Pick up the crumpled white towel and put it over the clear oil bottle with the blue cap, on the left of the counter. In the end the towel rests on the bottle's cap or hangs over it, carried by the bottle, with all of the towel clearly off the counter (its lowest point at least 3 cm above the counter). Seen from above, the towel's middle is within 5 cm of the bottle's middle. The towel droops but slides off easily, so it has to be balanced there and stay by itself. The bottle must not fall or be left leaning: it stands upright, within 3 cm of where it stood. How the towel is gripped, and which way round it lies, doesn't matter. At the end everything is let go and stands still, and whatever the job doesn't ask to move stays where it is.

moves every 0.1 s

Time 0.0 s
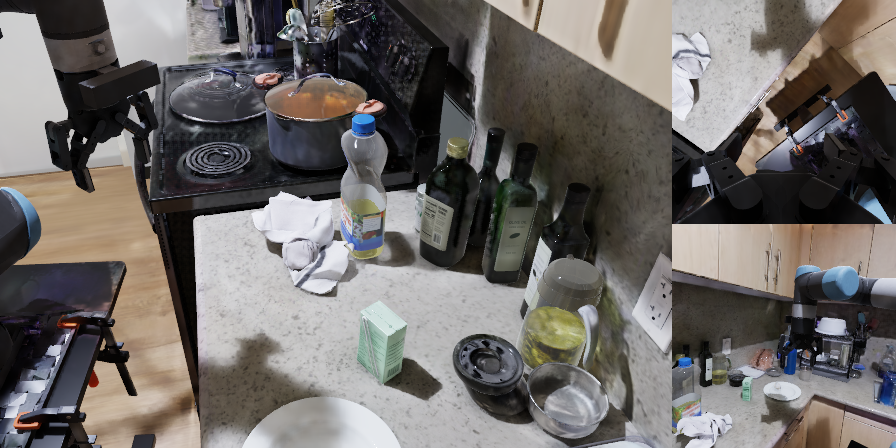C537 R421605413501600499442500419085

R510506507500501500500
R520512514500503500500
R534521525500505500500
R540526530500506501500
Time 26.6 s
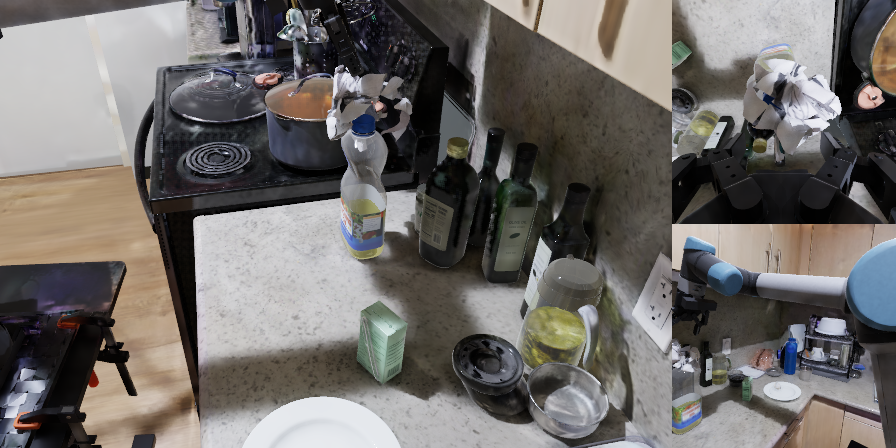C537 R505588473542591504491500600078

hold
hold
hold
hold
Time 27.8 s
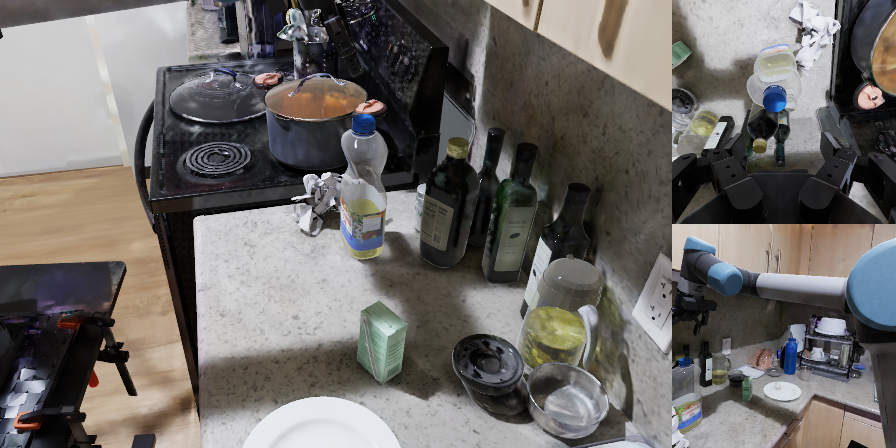C537 R505588473542591504491500600078

hold
hold
hold
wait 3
R489505508500500502500
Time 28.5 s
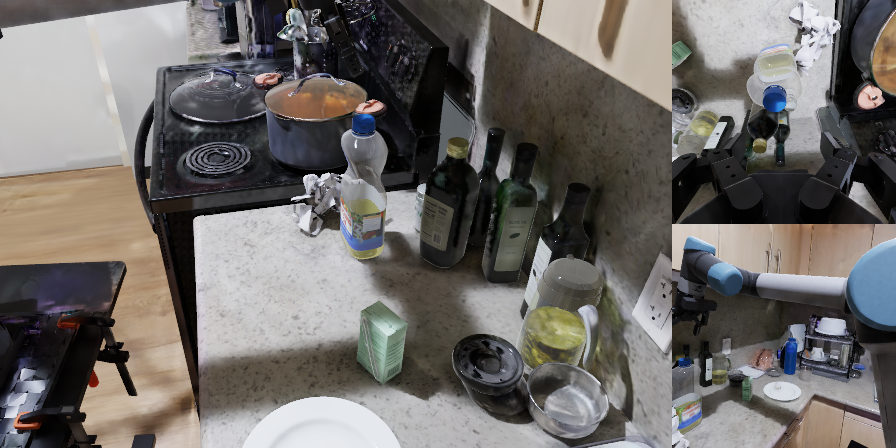C537 R504588473542591504491500600078

R477510515500500505500
R463522524499500508500
R458531528499500510500
R462545527498500512507
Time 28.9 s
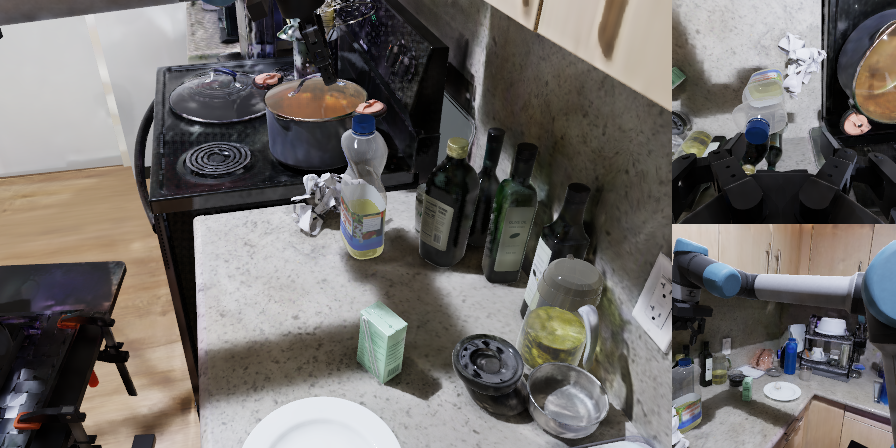C537 R492596481532595503491500600078

R469553523499500512507
R480561517499499512507
R485565515499499512500
R490558512499499511500
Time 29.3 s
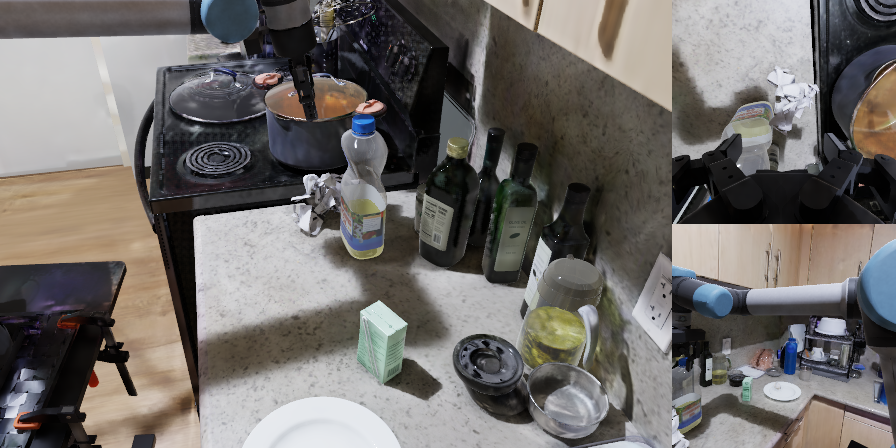C537 R485614486520598502490500600085

R491550511499500509500
R493536508499500506500
R495528506499500505500
R497515504
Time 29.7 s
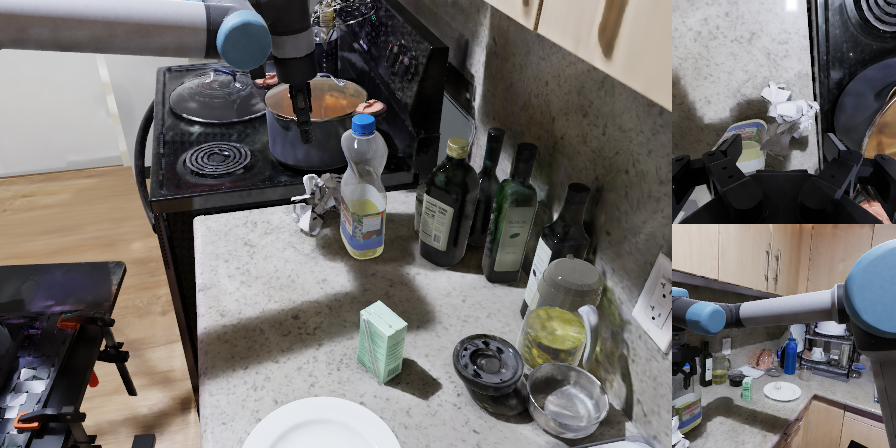C537 R483629489511599501491500600085

R499508503
R499504502
R499503502
R499503502
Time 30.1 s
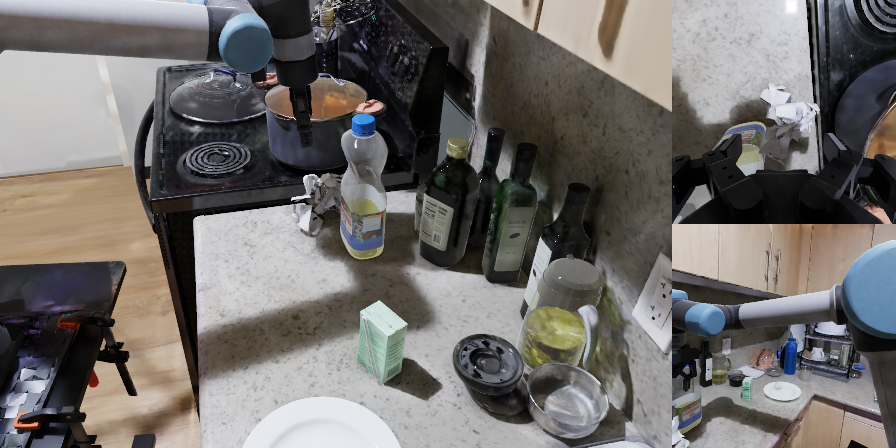C537 R482630489510599501491500600085

R500502502
R500502501
hold
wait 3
R500502500500509500493
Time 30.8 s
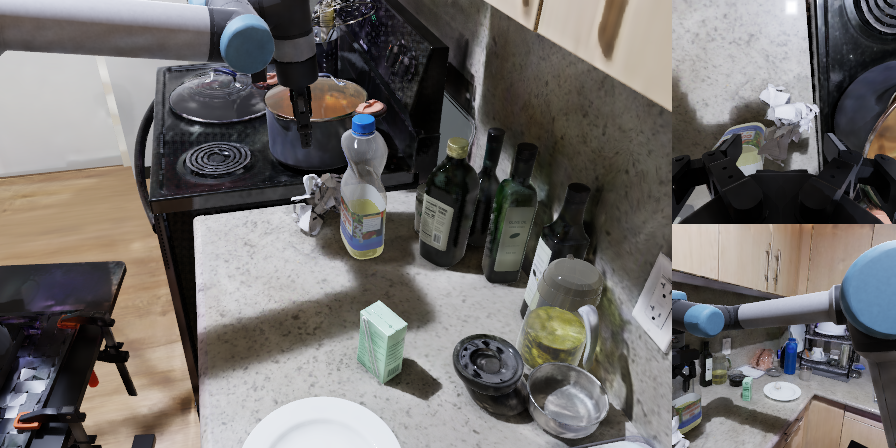C537 R482630490510599501491500600085

R500503499501517501493
R501506498501530502482
R501507498502535502489
R502508497502540502478
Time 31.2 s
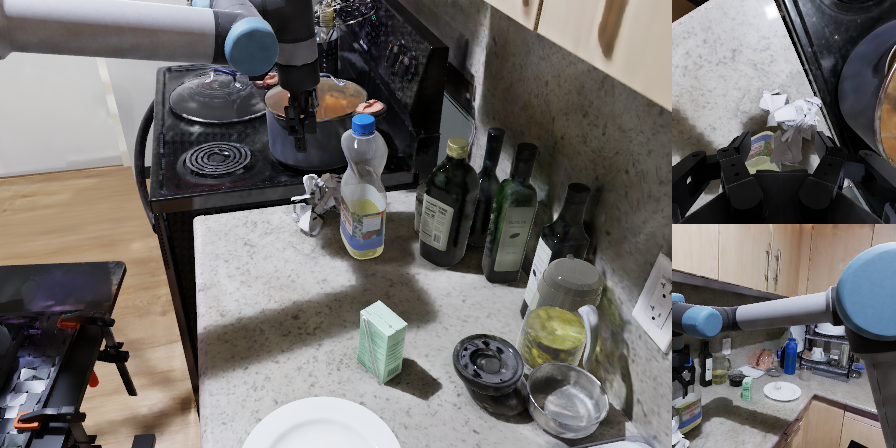C537 R482632489508600499527499596067

R501508497502540502488
R502509497502540502477
R502508497502540502488
R502508496502540502487
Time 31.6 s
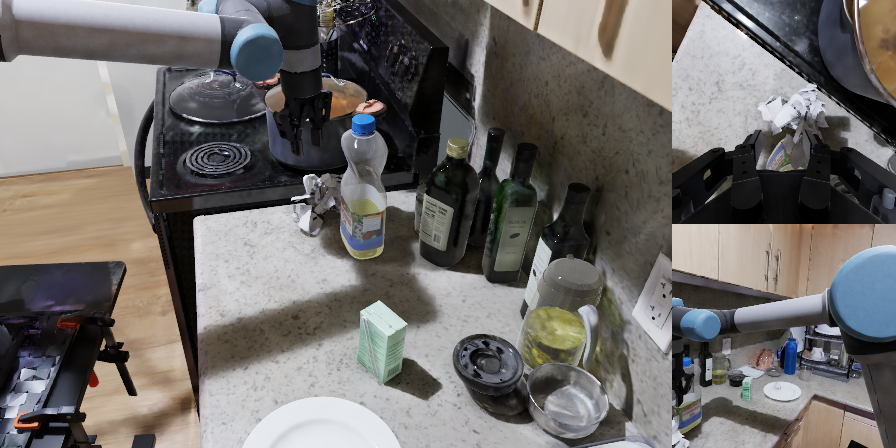C537 R483635489505600499570498571043

R502508496502541503500
R502508496501540503500
R503508496501540503500
R502507496501534502500
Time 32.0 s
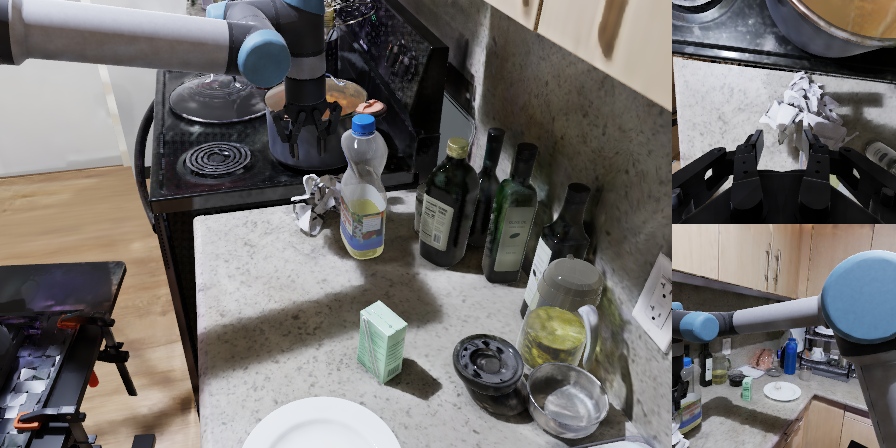C537 R483638488501600499596500529042

R502506496502529501500
R502503497501516500500
R502501497500507500500
R501499498
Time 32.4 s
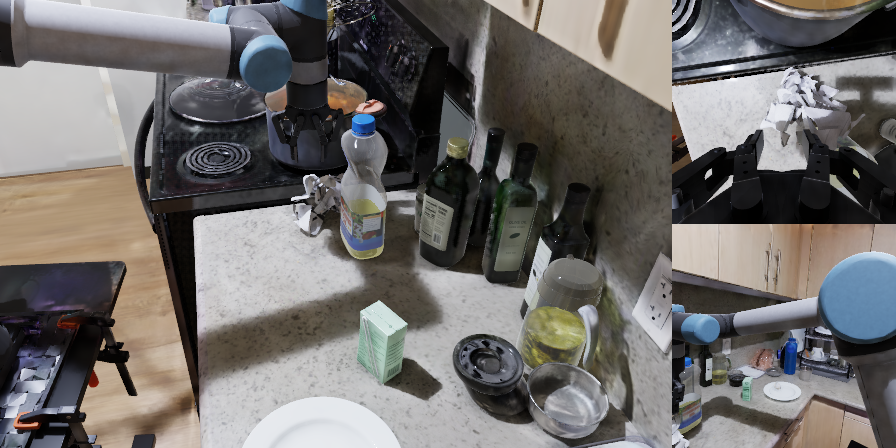C537 R483640488500600500600500510042

hold
hold
hold
R499508499500509500490
R497517500500518500490
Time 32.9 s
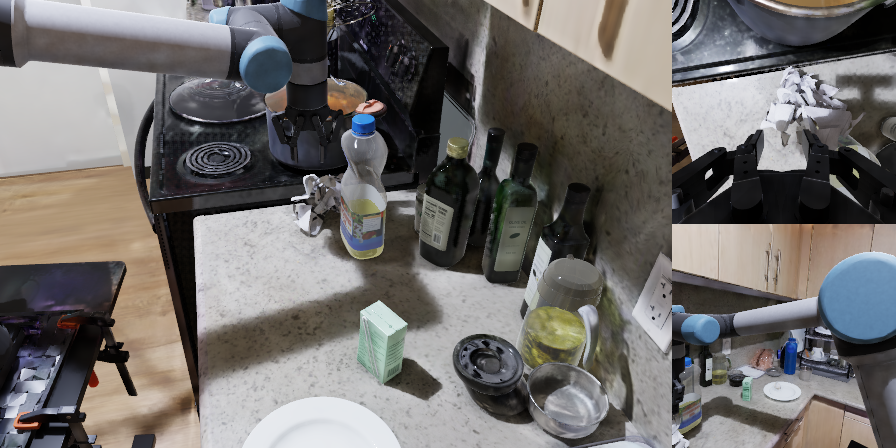C537 R483641487500600500600500504037

R495524500500525500489
R494525501500525500500
R496516501500516500500
R498508501500507500500
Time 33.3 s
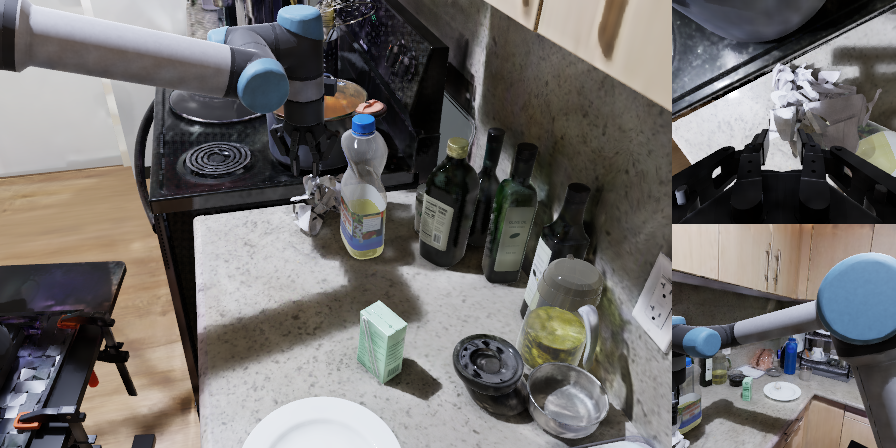C537 R482648487500600500598500478030

hold
R499502501
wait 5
R500500500
R501501501
R502501501
R502501501
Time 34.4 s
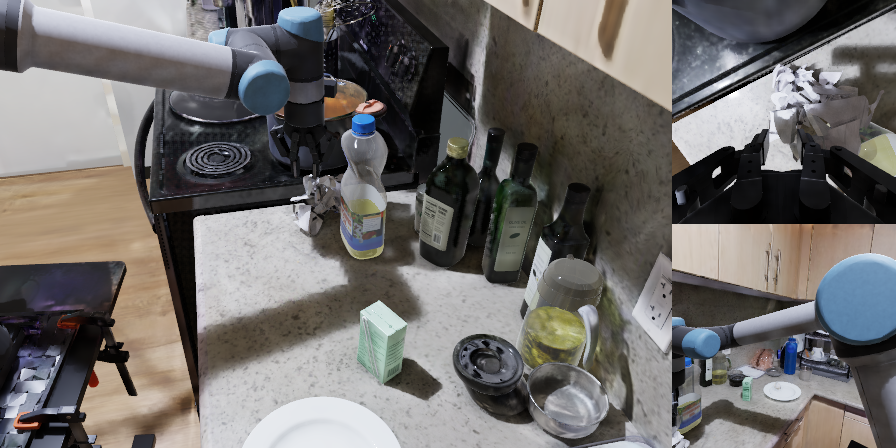C537 R482649488500600500598500478030

R502501500
R501501500
R501502500
R500502500
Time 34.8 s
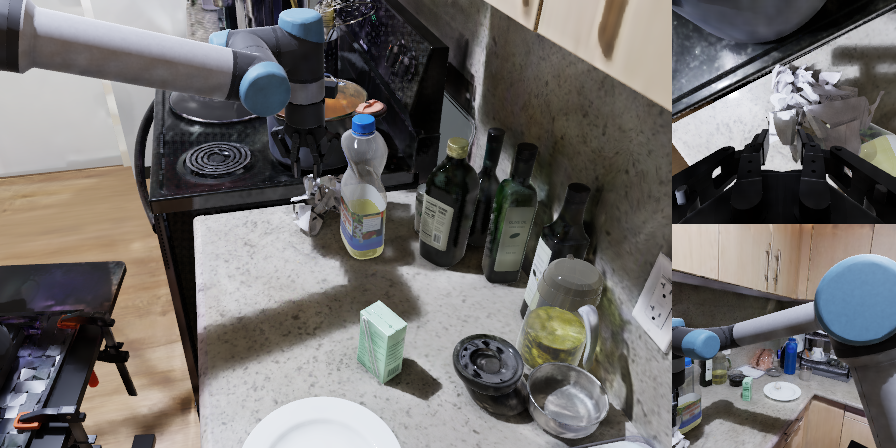C537 R482649488500600500598500478030

R500502500
R500502499
R501503499
R500503500
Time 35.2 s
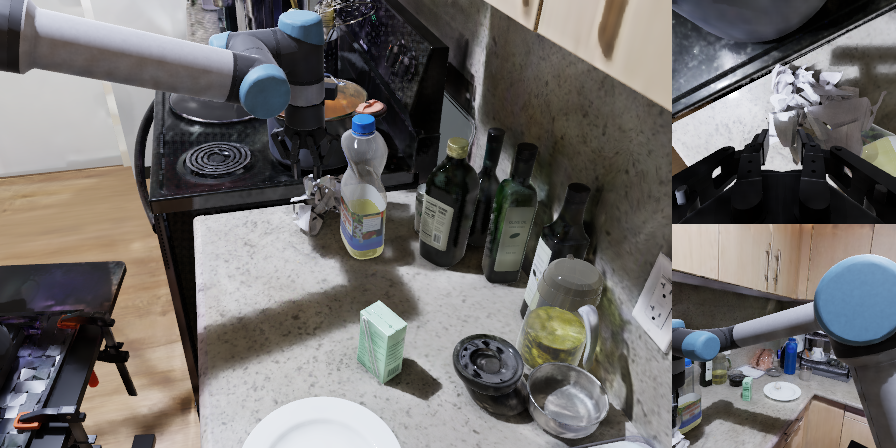C537 R482650488500600500598500478030

R500503500
R500502499
R501503499
R501503499
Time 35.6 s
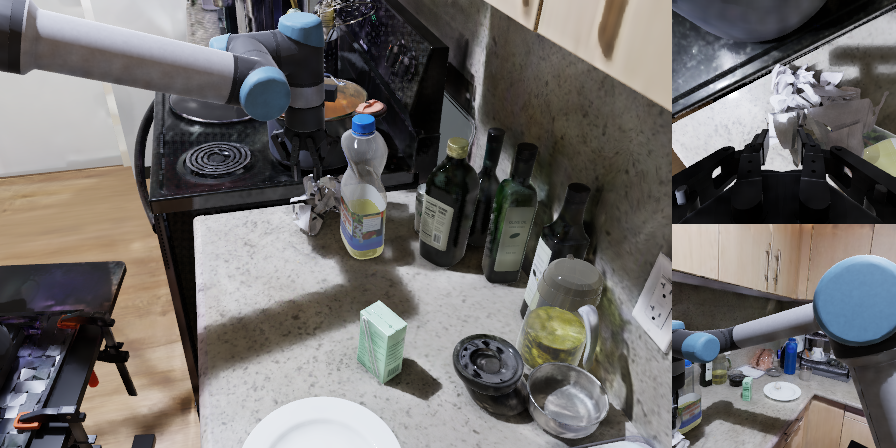C537 R482651488500600500598500478030

R501503499
R500503499
R500503499
R500503499
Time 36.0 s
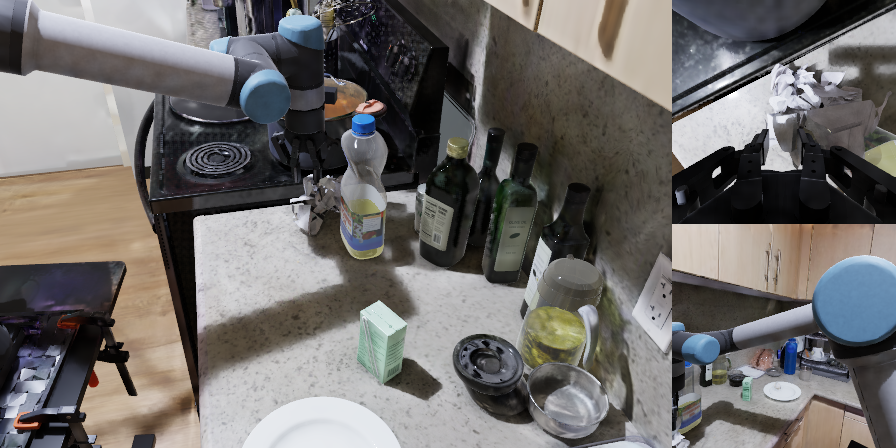C537 R482652488500600500598500478030

R501503499
R501503499
R501503499
R500503499
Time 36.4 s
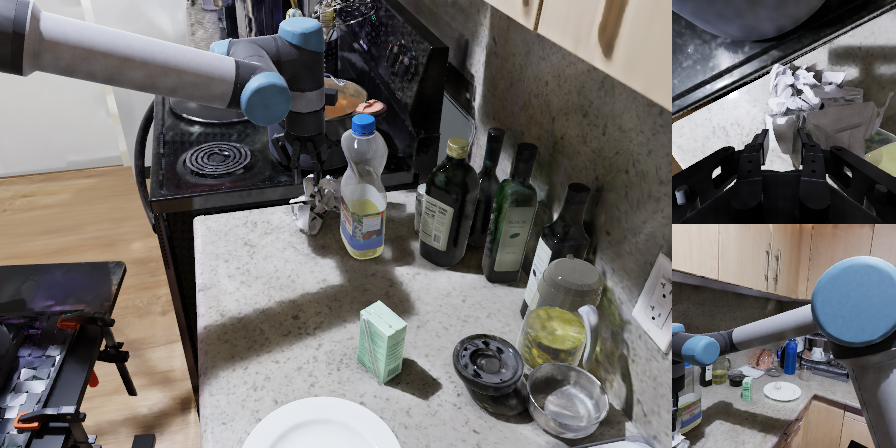C537 R482653488500600500598500478030

R500503499
R500503499
R501503499
R500503499
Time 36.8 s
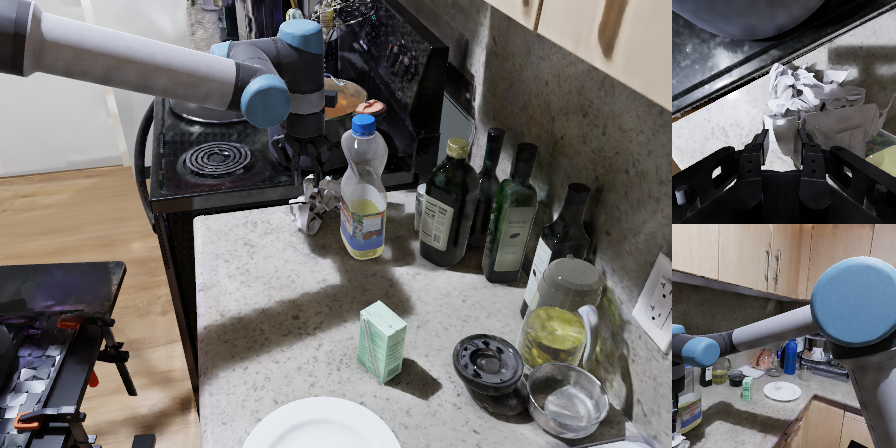C537 R482654488500600500598500478030

R500503499
R500503499
R501503499
R500504499
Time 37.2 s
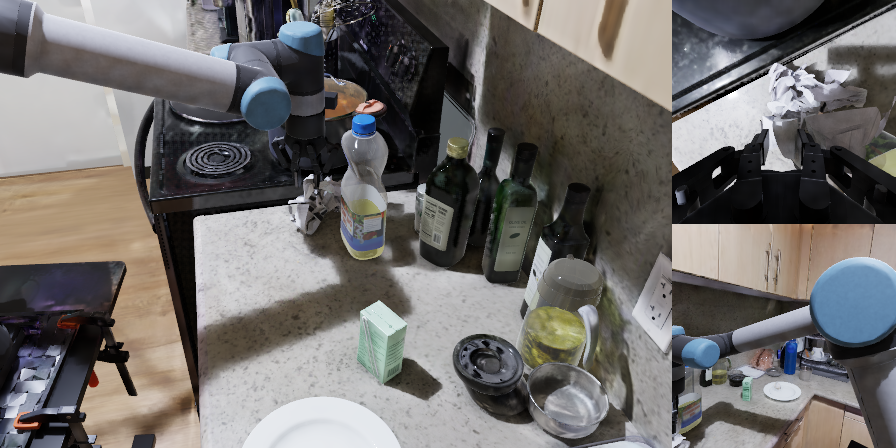C537 R482655488500600500598500478030

R500504499
R500500500
R500500500
hold
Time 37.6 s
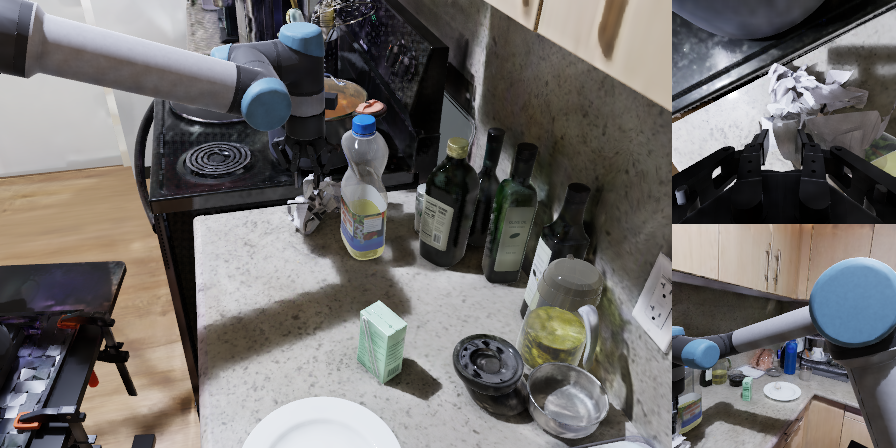C537 R482655488500600500598500478030

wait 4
R500501499
R500502499
R500503499
R500503499
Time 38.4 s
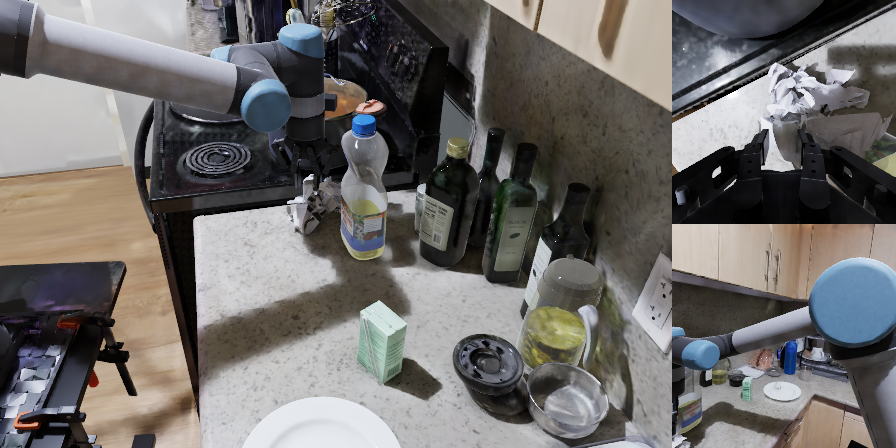C537 R482656488500600500598500478030

R499503498
R499503498
R499503498
R500502499
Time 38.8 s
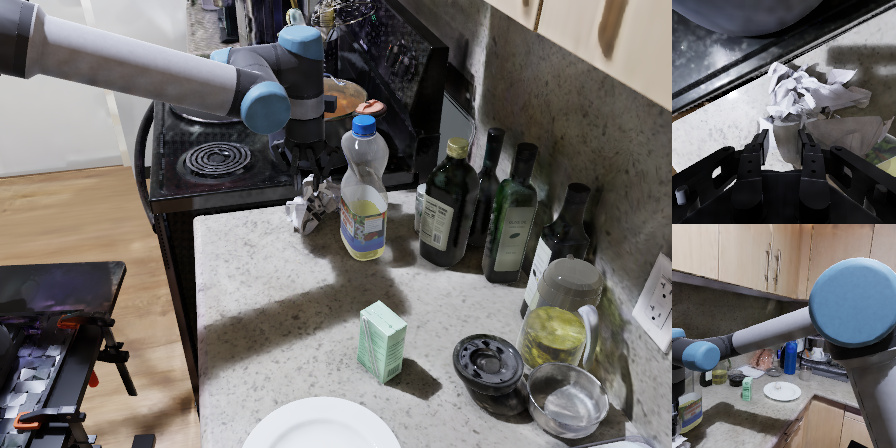C537 R482657488500600500598500478030

R499503498
R500500500
hold
R500499500
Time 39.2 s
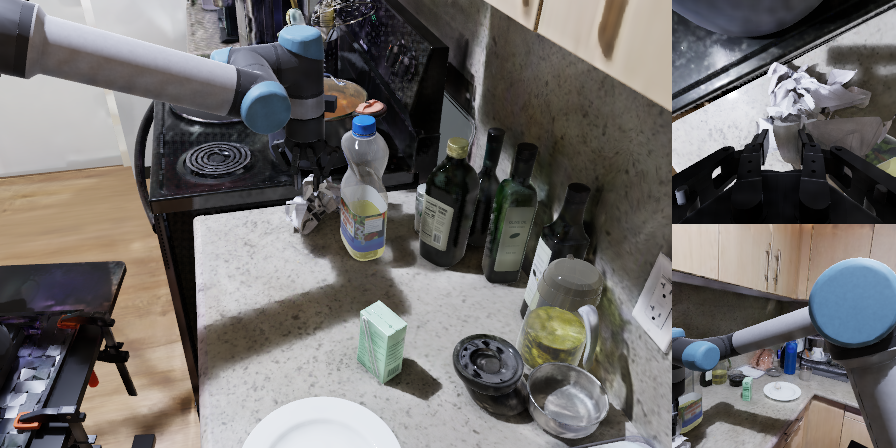C537 R482657488500600500598500478030

hold
hold
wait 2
R500500500500500500492
R499500500500500500492
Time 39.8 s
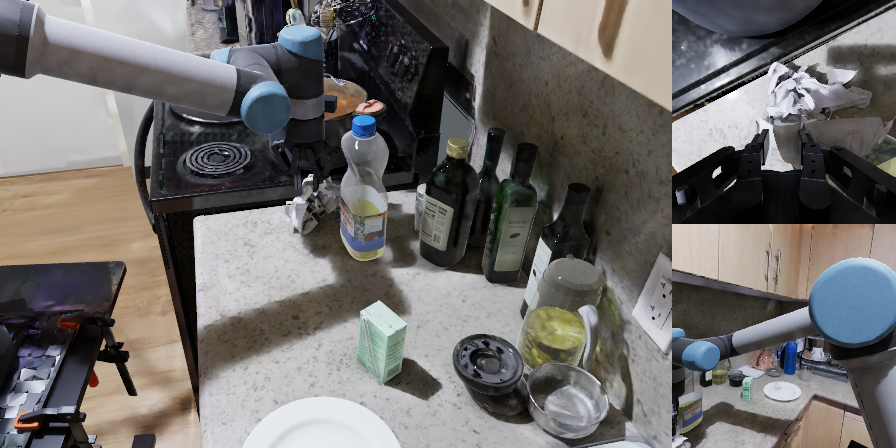C537 R482657488500600500598500478028

R499500500500500500470
R498500500500500500473
R499499500500500500473
R499499500500500500473
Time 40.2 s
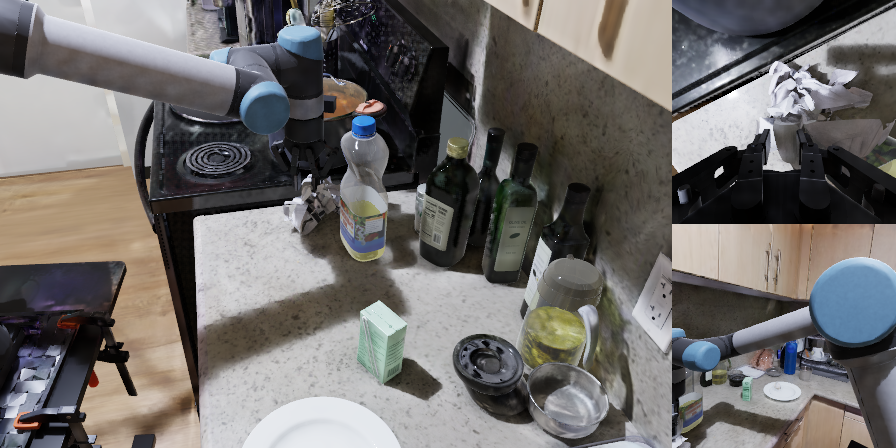C537 R481657488500600500598500478027

hold
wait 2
R498498501
R496496501
R493493501
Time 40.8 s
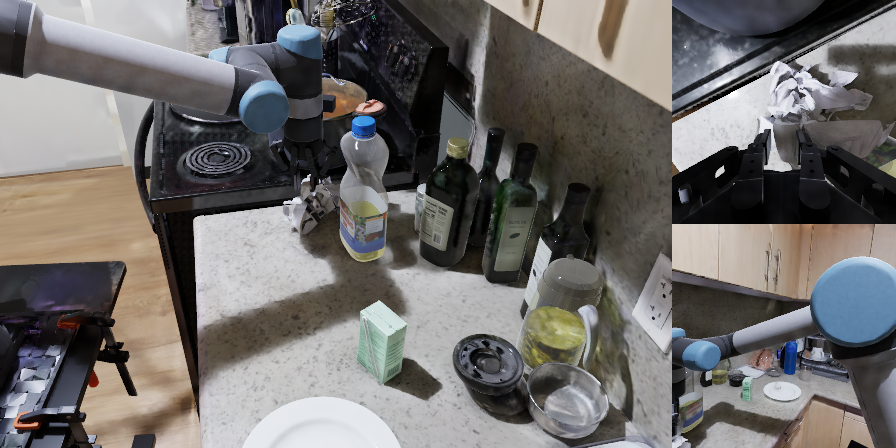C537 R481656488500600500598500478024

R491492501500500500475
R487489501500500499476
R485486500500500499479
R484483496500500499482
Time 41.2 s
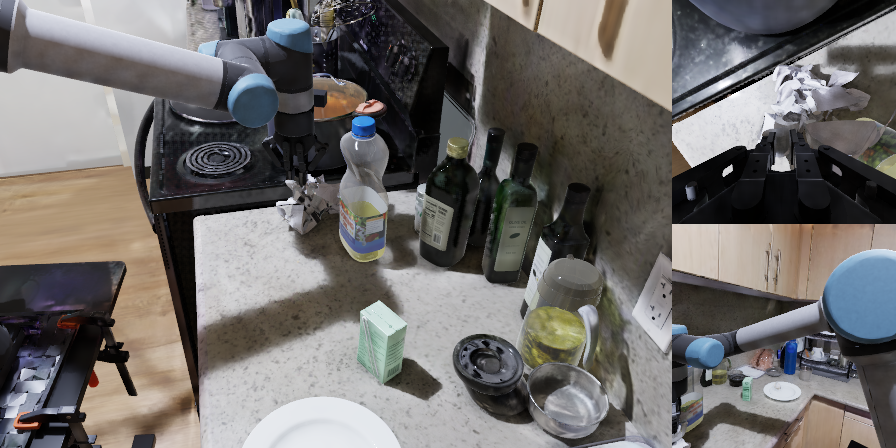C537 R476653488500600500598500478014

R485483494500500500487
R482480489500500500486
R480477486500500499486
R478474482
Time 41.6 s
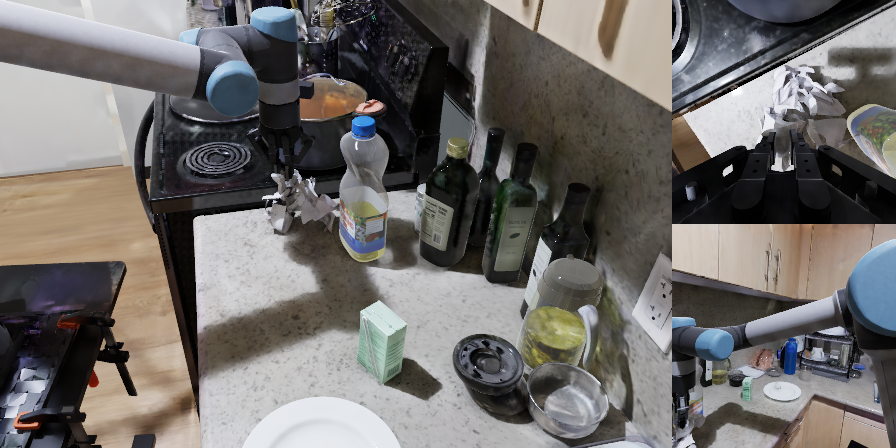C537 R469647484500600499598500478014

R479475481
R479476479
R480477477
R483479478
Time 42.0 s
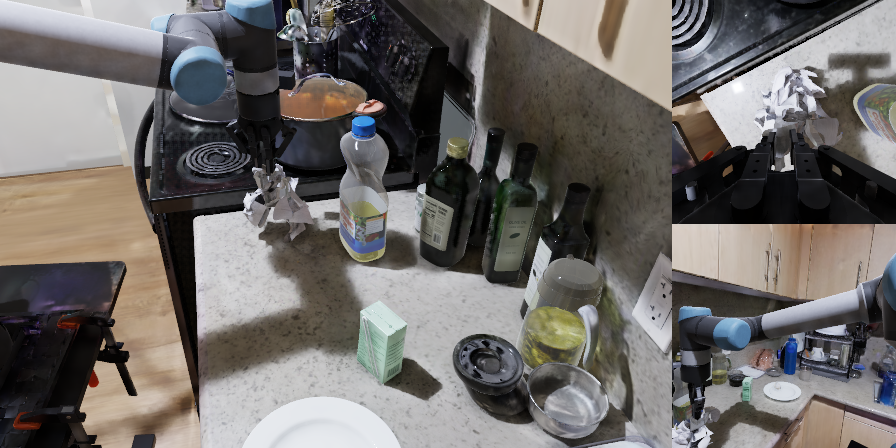C537 R462639476500600499598500478014

R486481480
R489485484
R491488486
R495493492
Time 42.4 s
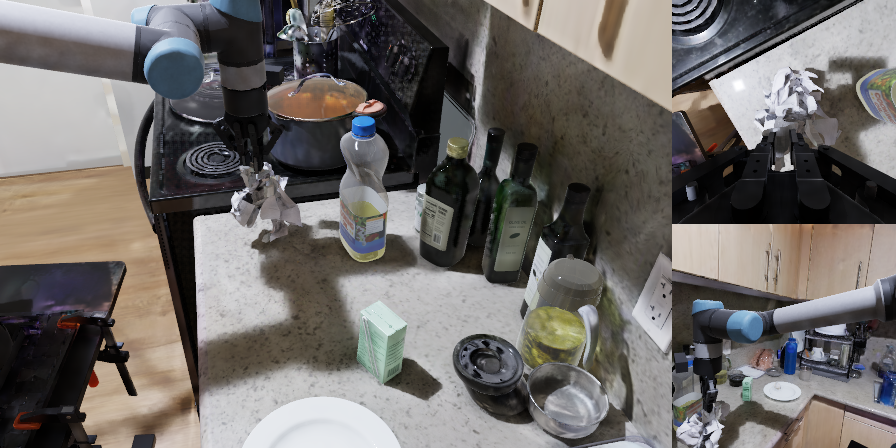C537 R458635470500600499598500478013

R498495496
R500497500
R501497500
R501497500
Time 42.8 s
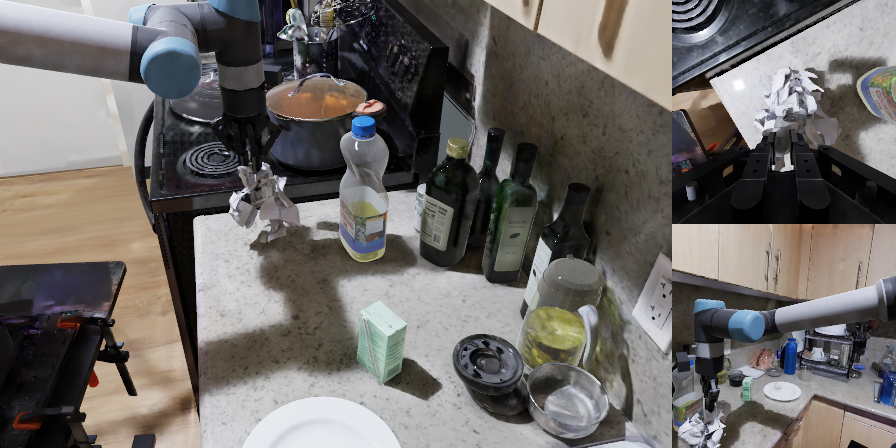C537 R457635470500600499598500478013

R501497500
R501497500
R501498500
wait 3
R501501498505501499490
